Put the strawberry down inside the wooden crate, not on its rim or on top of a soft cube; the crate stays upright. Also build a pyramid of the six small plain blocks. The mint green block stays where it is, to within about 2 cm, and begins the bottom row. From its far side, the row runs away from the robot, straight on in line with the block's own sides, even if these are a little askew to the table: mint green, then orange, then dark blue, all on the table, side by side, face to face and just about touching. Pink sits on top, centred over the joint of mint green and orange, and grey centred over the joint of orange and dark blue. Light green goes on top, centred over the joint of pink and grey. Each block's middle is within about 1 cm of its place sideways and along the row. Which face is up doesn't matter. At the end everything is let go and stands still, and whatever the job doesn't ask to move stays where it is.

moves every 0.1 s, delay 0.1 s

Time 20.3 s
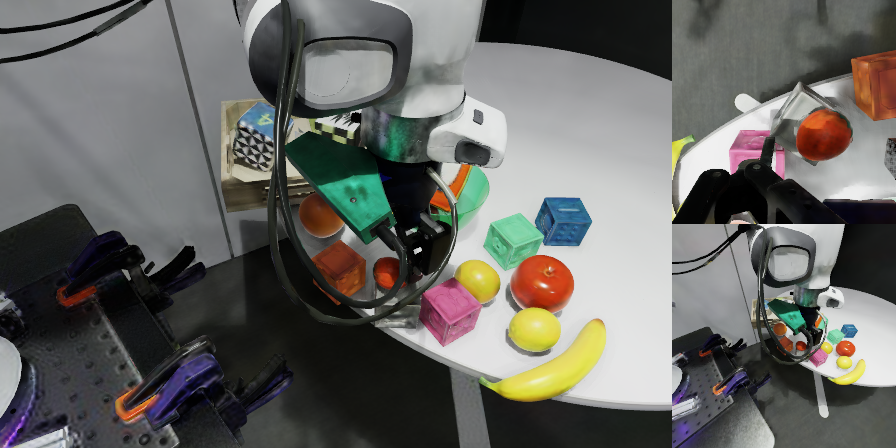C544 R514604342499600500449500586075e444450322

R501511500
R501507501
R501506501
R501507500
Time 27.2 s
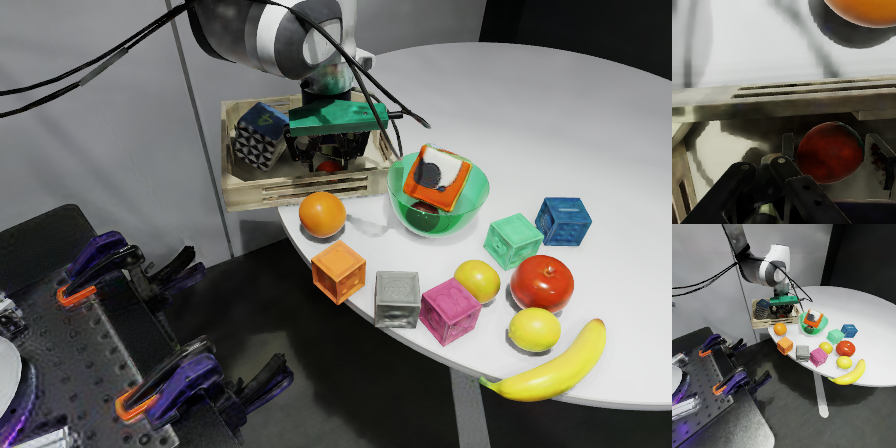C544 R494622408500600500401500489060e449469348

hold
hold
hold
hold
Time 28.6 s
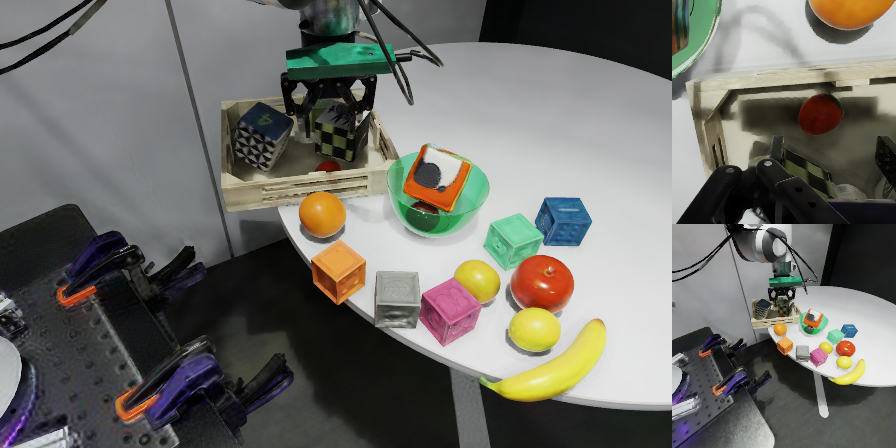C544 R498594408500600502400500491074e441456338

R523475489
R527487490502501501500
R529490491503501501500
R530495491503500501500
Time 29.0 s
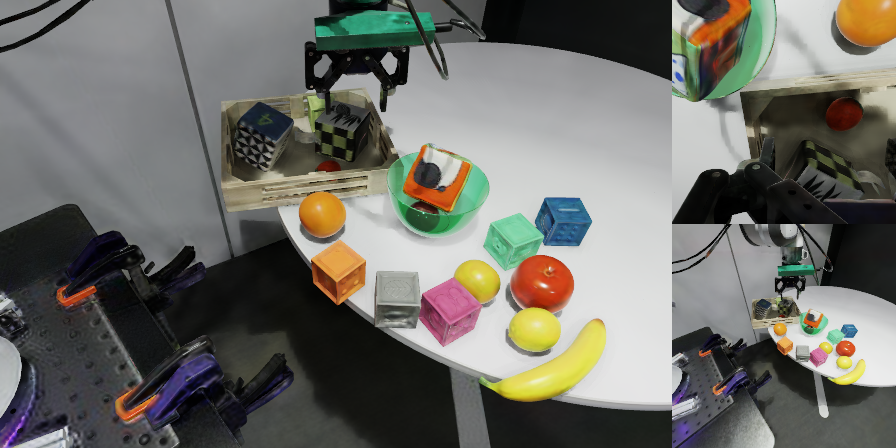C544 R510587403500600505400500492076e443453333

R530499490503500500500
R531500491503501500500
R531499491503501501500
R531500491503501501500
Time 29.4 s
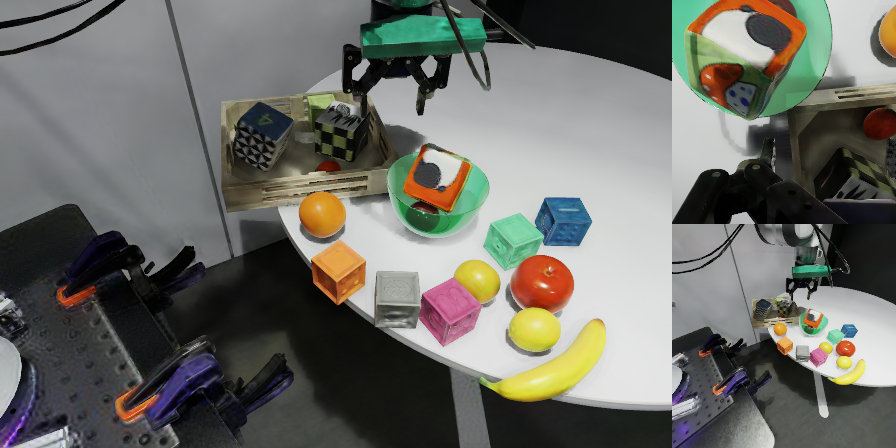C544 R523587399500600509400500494076e448456331

R531501491
R530500491502501500500
R531499491503501501500
R532499490503500501500
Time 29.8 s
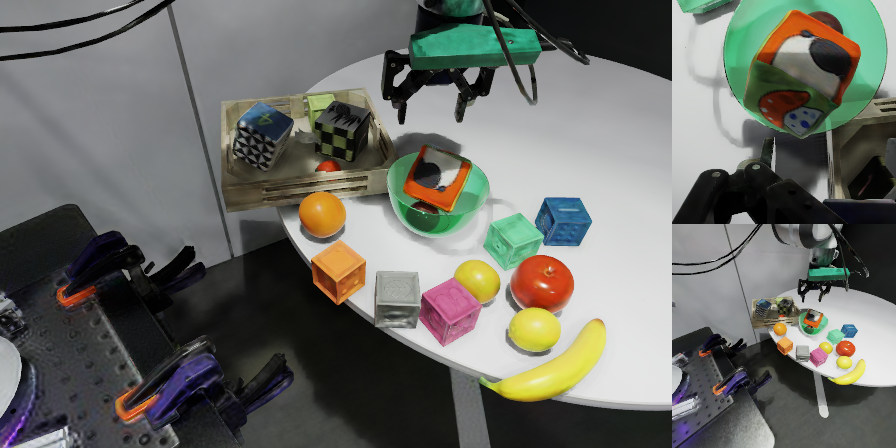C544 R535587395500599511400501496076e453460329

R532501490503500501500
R531500492503501500500
R530500492503501500500
R531499491503501501500
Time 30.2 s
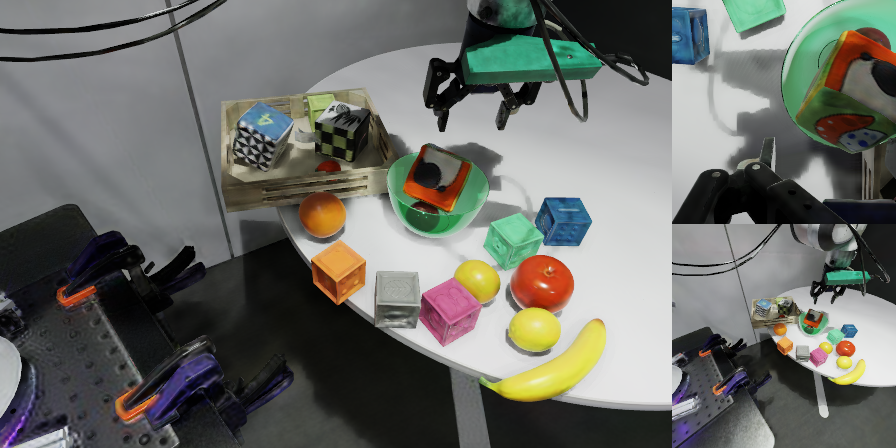C544 R548587390501599515400501497076e460465327

R531500491503501501500
R532500491503500501500
R531500492503500501500
R532500492503501501500
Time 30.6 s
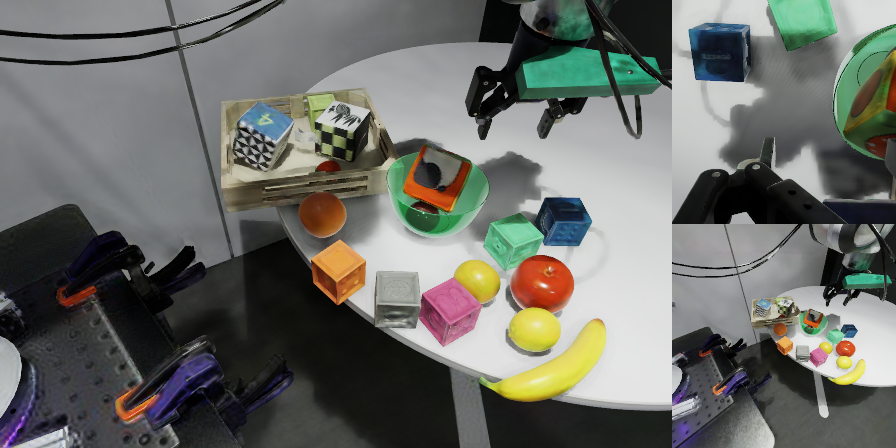C544 R562588386500598518400500499076e466471325

R532501491
R531505491503501500500
R531507492503501500500
R528511492503501500500
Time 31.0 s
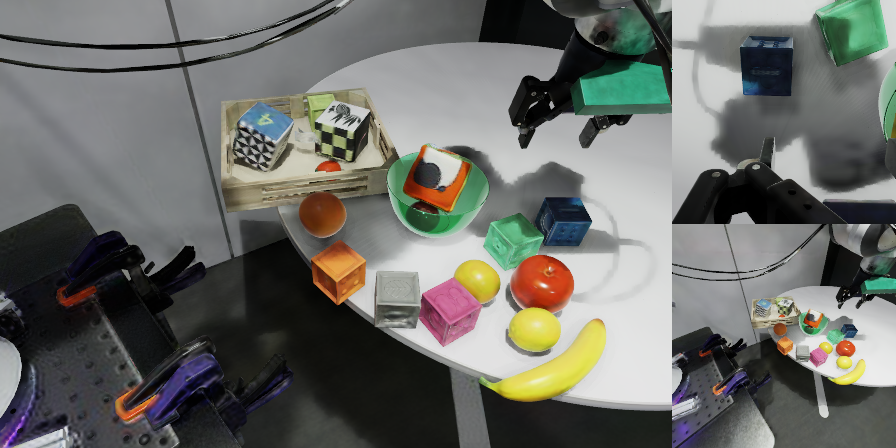C544 R576590381501598522400500501076e473482324

R522512494503500501500
R515510497
R510510498
R507509500501501500500
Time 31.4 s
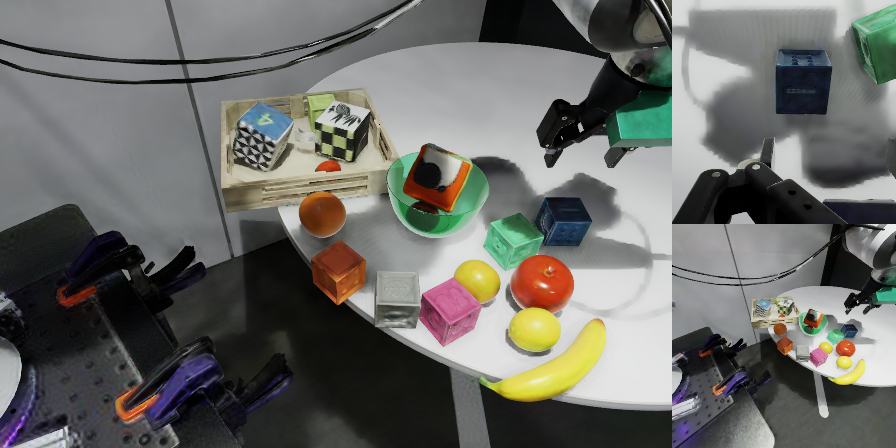C544 R582595379500597524400499501076e477490323

R505510500
R505508499
R504504499
R502504500
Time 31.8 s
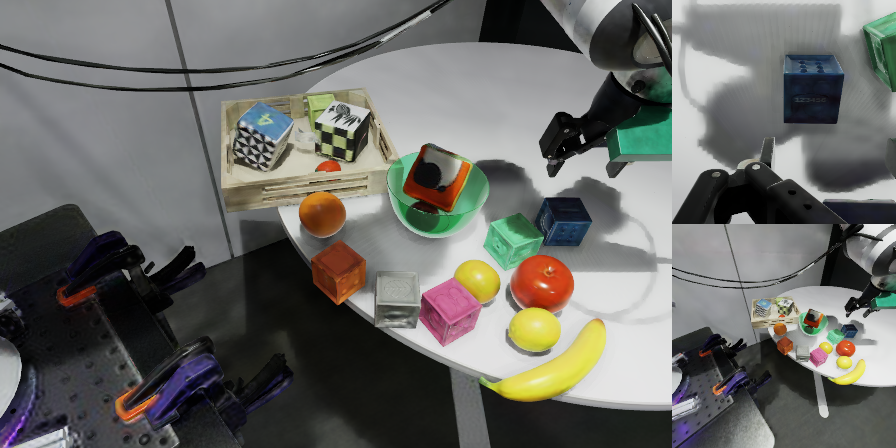C544 R583598379500597524400500502076e478493323

R501505500501500500500
R501507500
R502507500
R501503500
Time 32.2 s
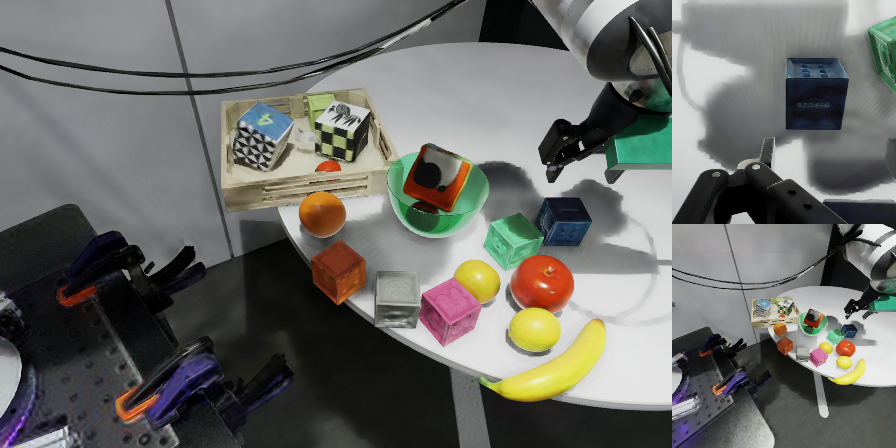C544 R583602379500597524400500502076e479495323

hold
R501498500
hold
hold
hold
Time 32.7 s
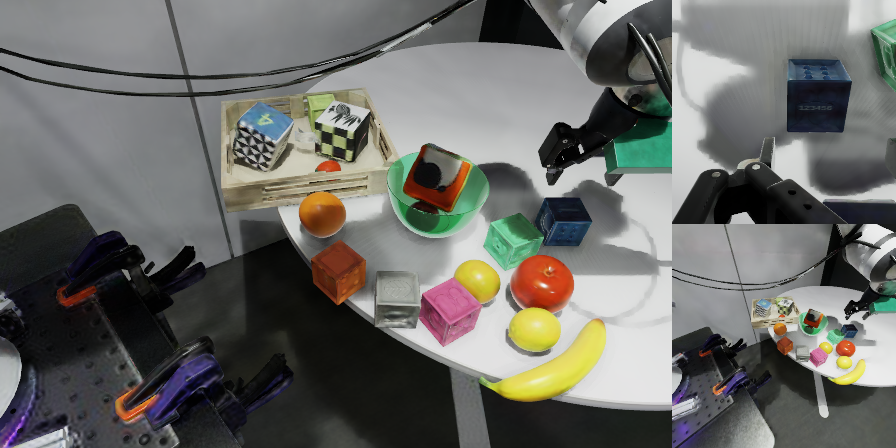C544 R584602379500597525400500502076e479496323

hold
hold
R502514500
R503526500
R504524500
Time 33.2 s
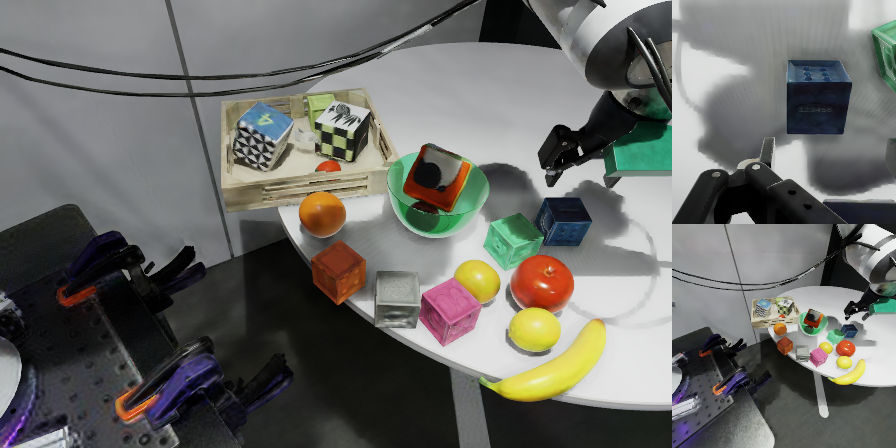C544 R584608378500597525400499502076e480499323

R503518501
R501512501500499500500
R501518501
R502517500
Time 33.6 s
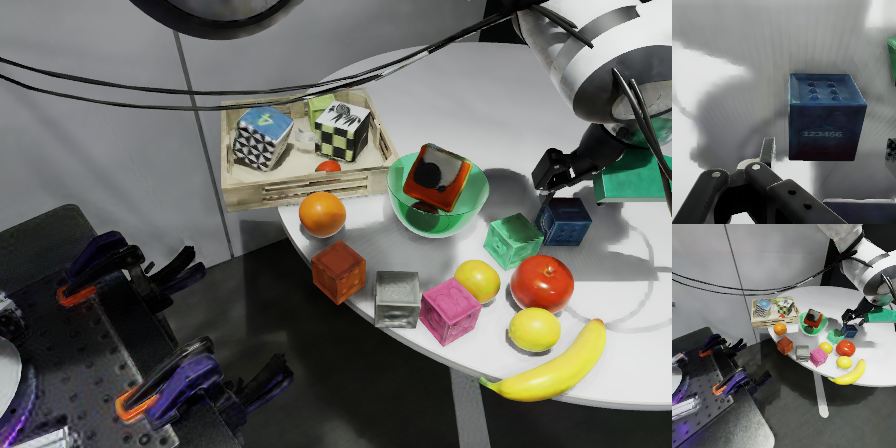C544 R584614379499597525400499501076e481504323

R503507501
R501504501
R501507500
R501510500
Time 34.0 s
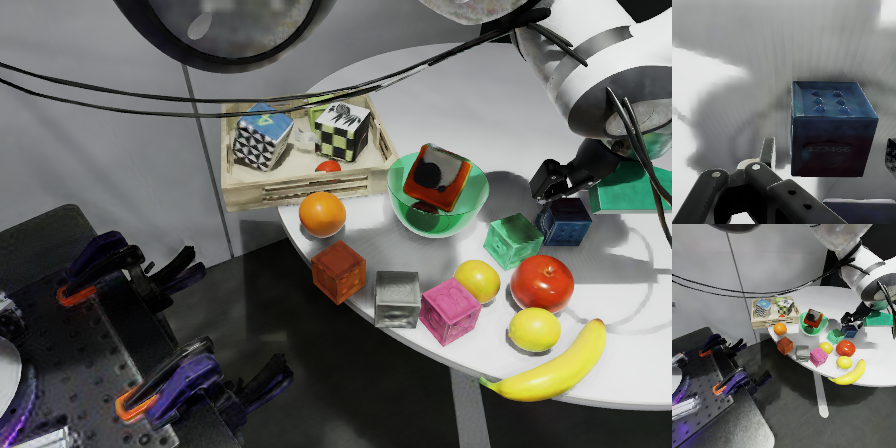C544 R584617379499597526400499501076e481508323

R502509500
R501507500
R501507500
R502505500500500499460
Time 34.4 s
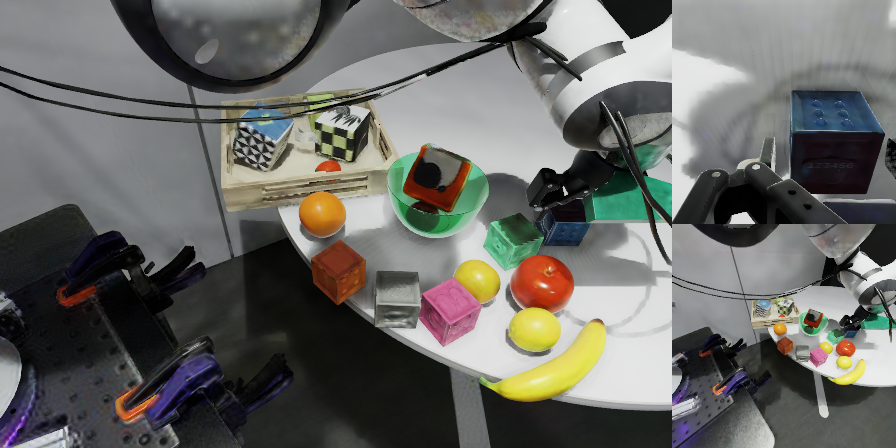C544 R584620379499597526400499501076e481510324

R501503501500500499460
R501501501500500500460
R500501500500500500460
R501501499500500500460
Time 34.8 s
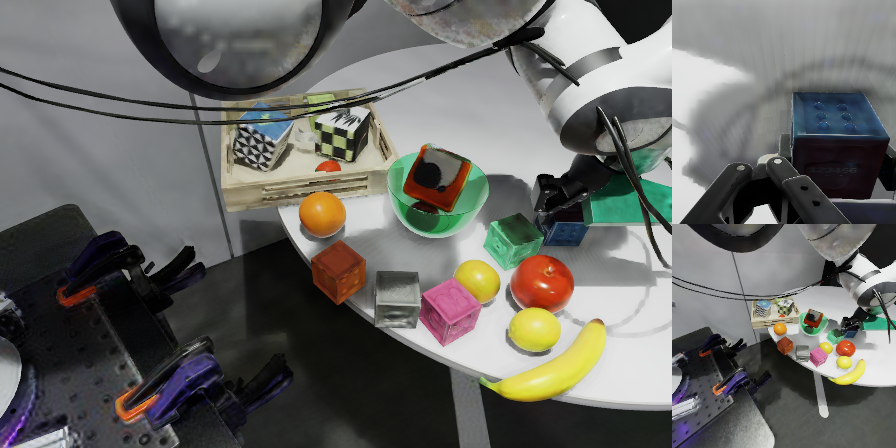C544 R584620379500597526400499501052e481511324

R500501500500500500460
R500501500500500500460
R500501500500500500460
R500496500500504500460
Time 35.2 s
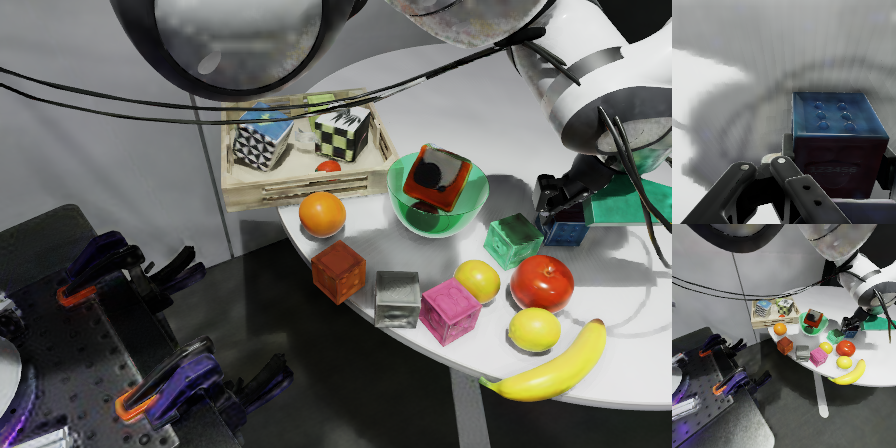C544 R585620379500597526400499502051e481509324

R501491500500509500490
R500490500499514500490
R499492499499517500490
R498495500499517499490
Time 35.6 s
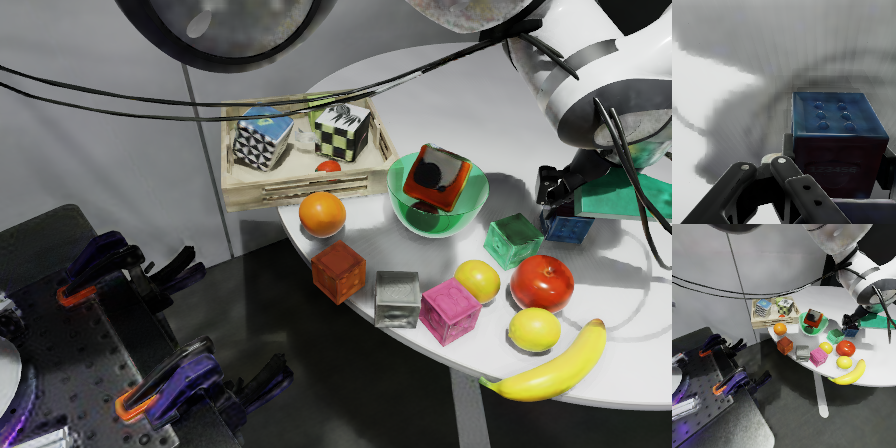C544 R585617379504597525402499520050e481506324

R498496499500517499490
R499493498500518500490
R499493498500518501490
R498494498499518500490
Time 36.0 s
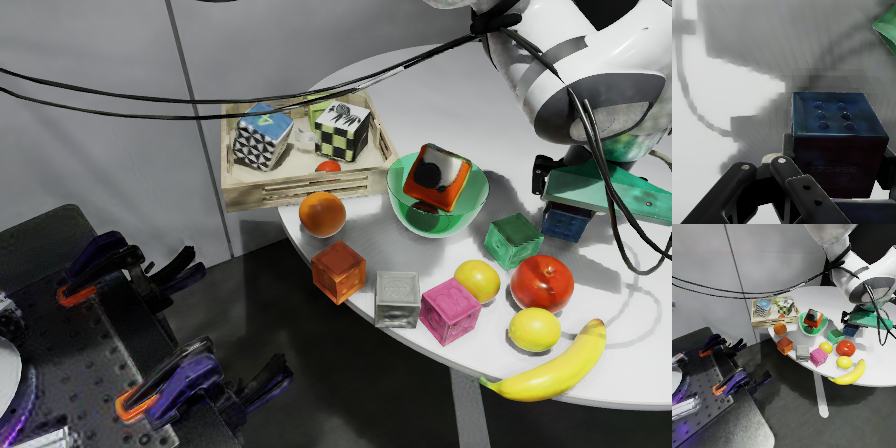C544 R585616379512597523412499548050e478500327

R498495499499517500490
R498494498499517500490
R498494497500518500490
R498494496500518500490
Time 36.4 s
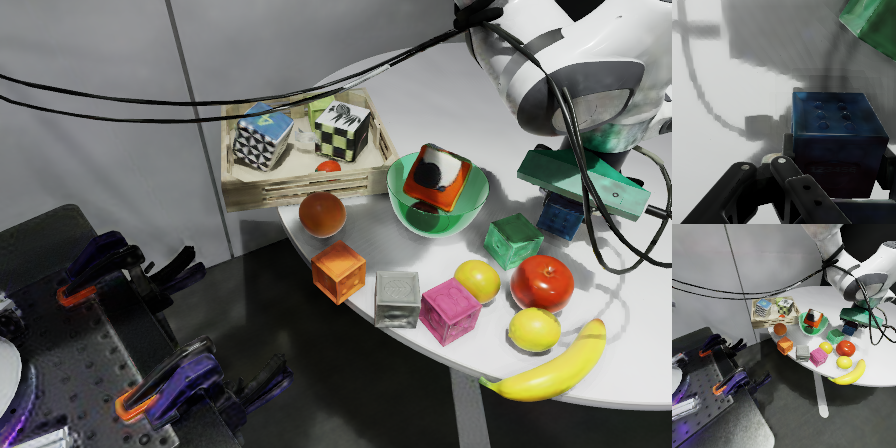C544 R585614378517597519425499567050e476496331

R496495497500518500490
R497495497499518500490
R497496496499517499490
R496497496500517500490
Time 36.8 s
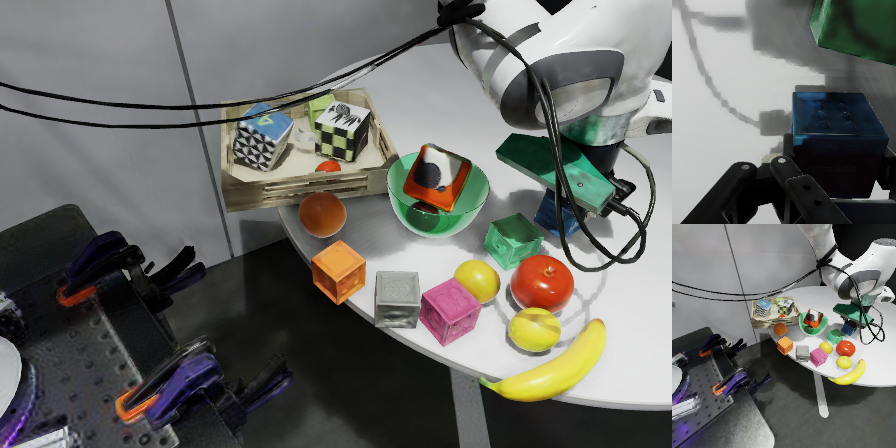C544 R584613378521597514445500584050e473494335

R496497495500518500490
R498497496499511500490
R500497499
R500498499
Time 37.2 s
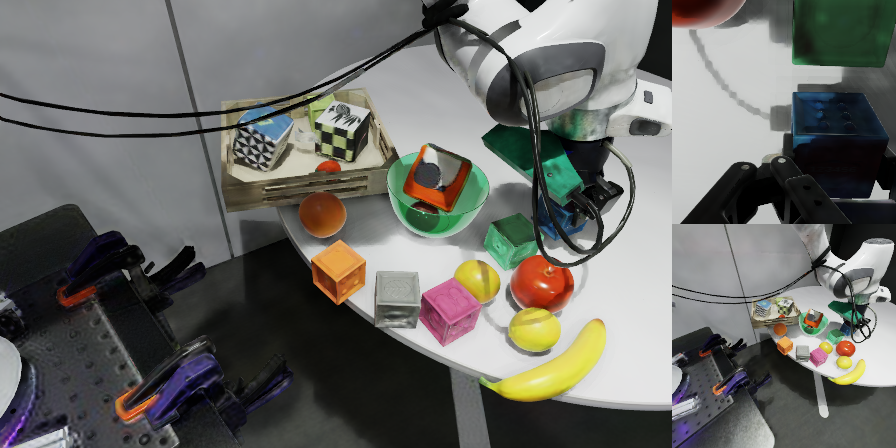C544 R582613377523597510459500591050e471492338

R502498497
R501498499
R500498500
hold
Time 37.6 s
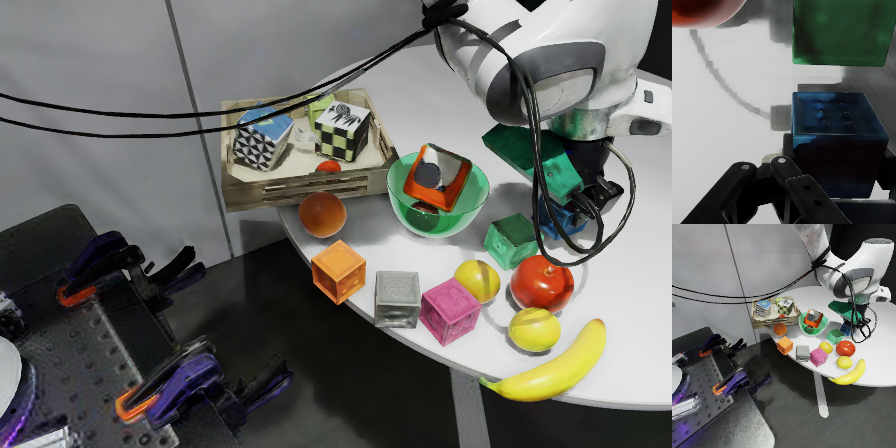C544 R583613376523597510459500591050e471492338

hold
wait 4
R508502503
R515505506
R516506507
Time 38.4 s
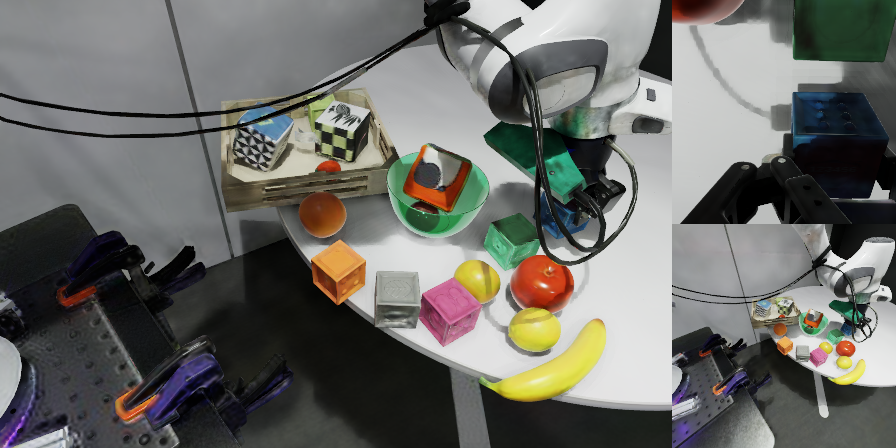C544 R585613378523597510459500591050e472494338

R512508504
R508507503
R508507503
R507506502
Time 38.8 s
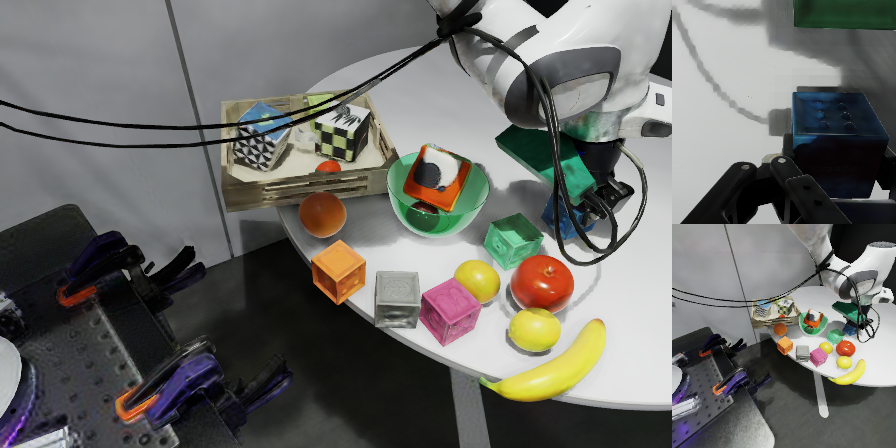C544 R588616379523597510459500591050e473501338

R504505500
R502506500
R502508500
R502507501
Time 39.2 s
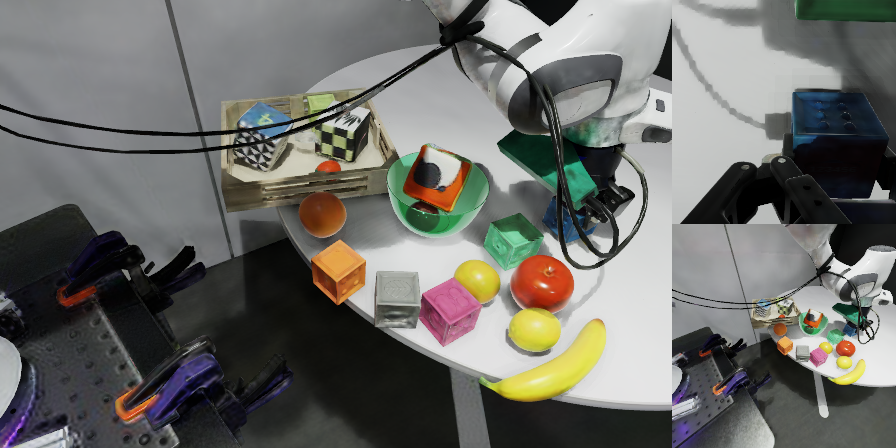C544 R589618379523597510459500591050e474503338

R502504500
R502502500
R502502500501501500521
R501502500501501500521
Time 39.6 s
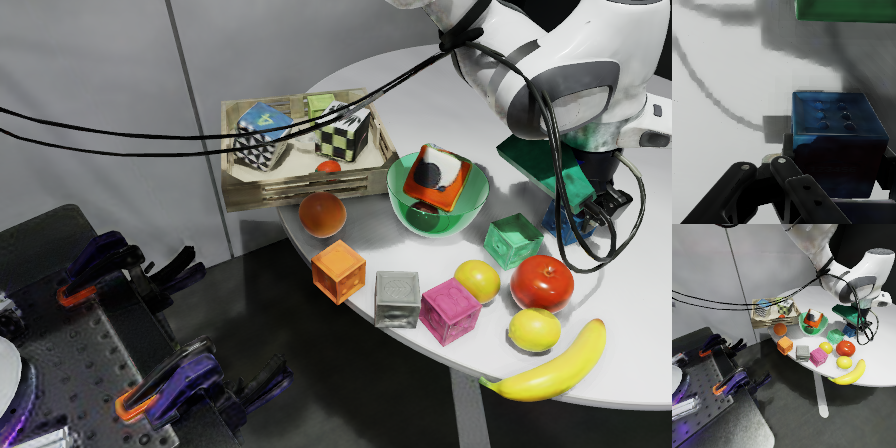C544 R589619379523597510459500591050e474505338

R501502500500500500521
R501501501500500500515
R501501501500500500506
hold
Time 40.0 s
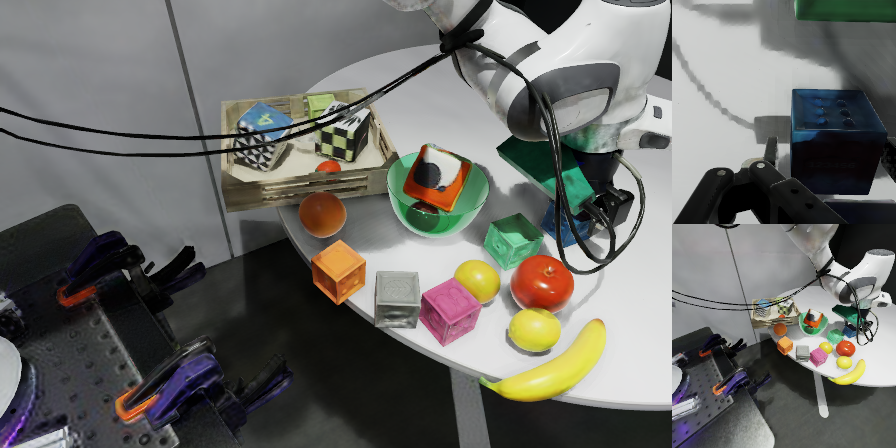C544 R590620379523597510460500591071e475505338

hold
hold
hold
R500487500
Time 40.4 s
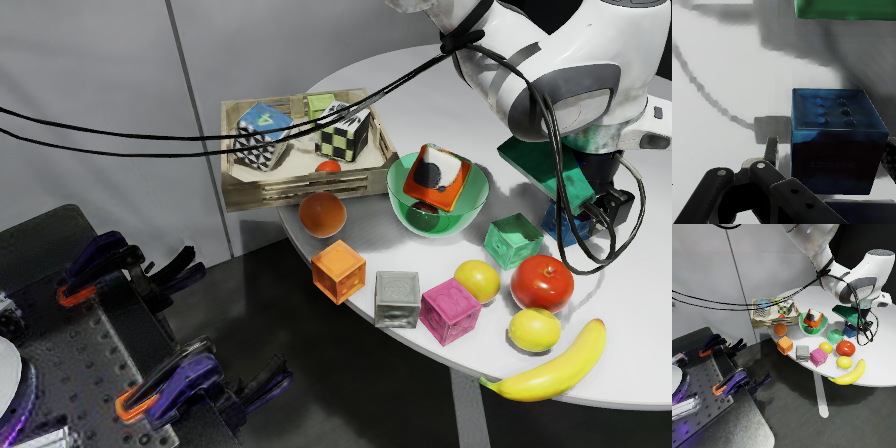C544 R590620379523597510460500591071e474504338

R500475500
R498458499500499501504
R495453497
R486453495498497502500
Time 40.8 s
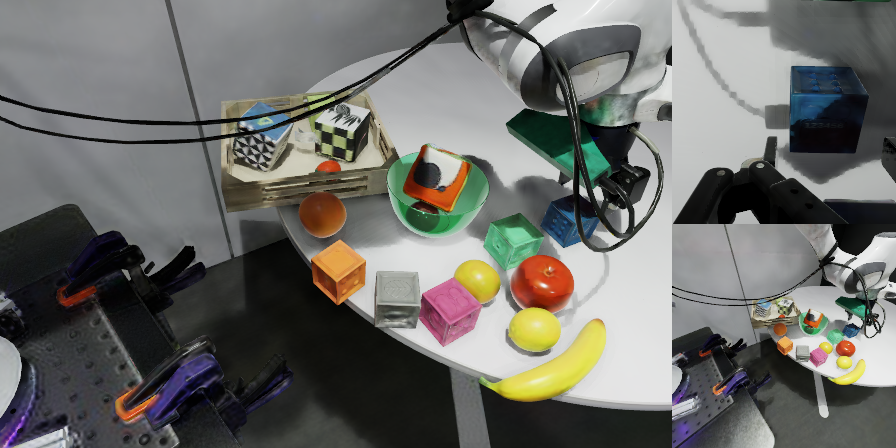C544 R589602379522597511458499591076e471493337

R478456493497496503500
R472468492498496503500
R471477490498497502500
R469490488498497501500
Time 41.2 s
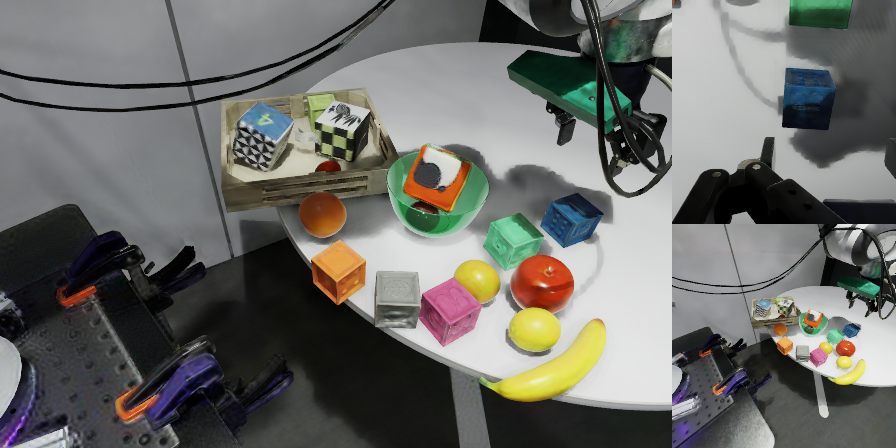C544 R580590377518598509454500589075e466479335

R468492490499497501500
R466495489499497501500
R467496488499497502500
R467499489499498502500
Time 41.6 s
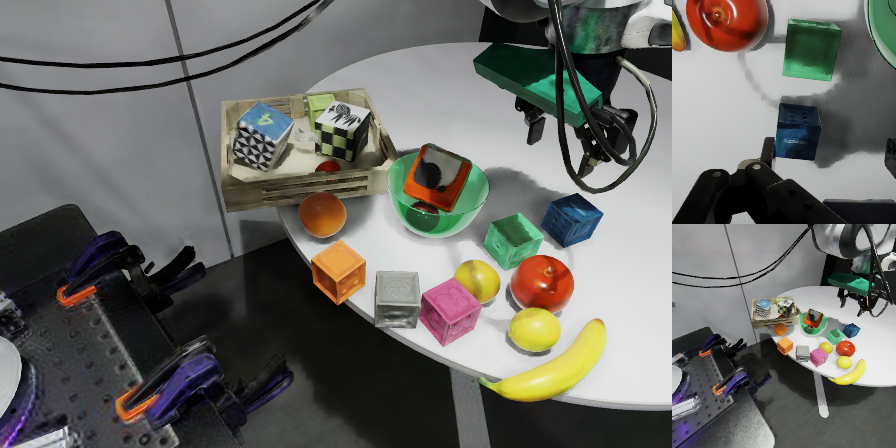C544 R567588373515599508450501587075e459468333

R467500490499498501500
R467499489499497501500
R466499489499497501500
R467498489499497502500
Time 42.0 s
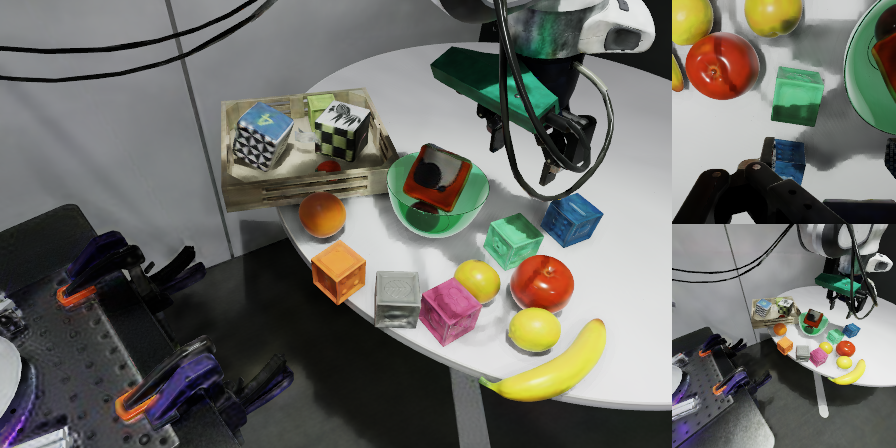C544 R552588368512599507446501584075e452459330

R467499489499497501500
R466500490499497501500
R466500489499497501500
R467499489499498502500
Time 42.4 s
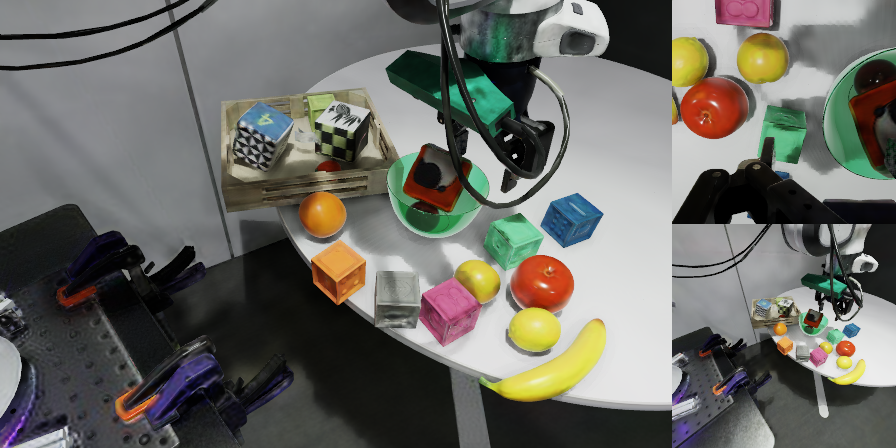C544 R540588365509599506443501582075e447454327

R468498489499498502500
R467499489498497502500
R466500489498497501500
R467499489499498501500
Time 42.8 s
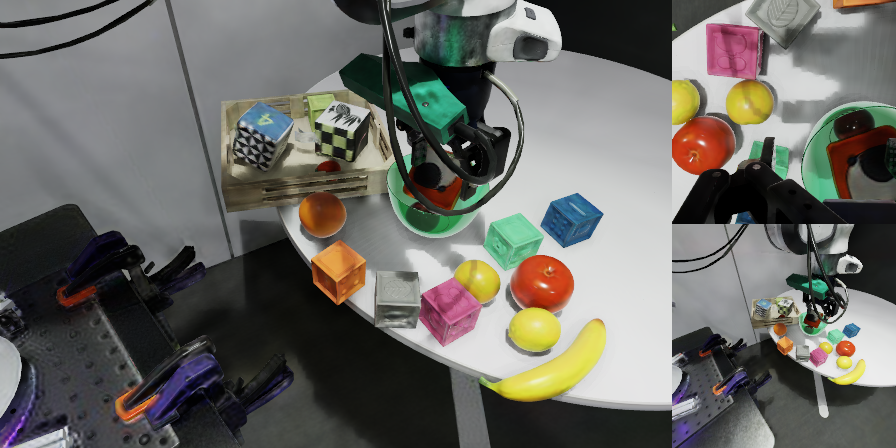C544 R527588361506600503440501580075e440448324

R467499489499498501500
R467500488499497502500
R467502489499497501500
R467505489499498501500
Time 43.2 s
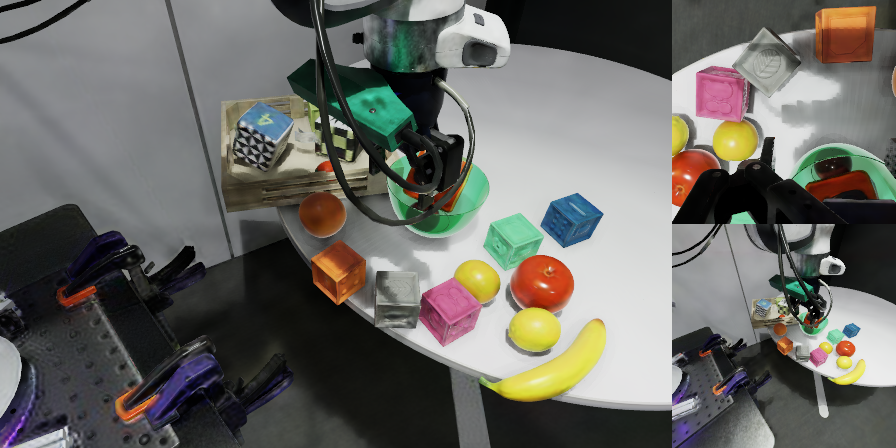C544 R514588357503600502436501577075e434444320

R467507489499498501500
R472511491499498502500
R479513493500498501500
R485511495500498501500
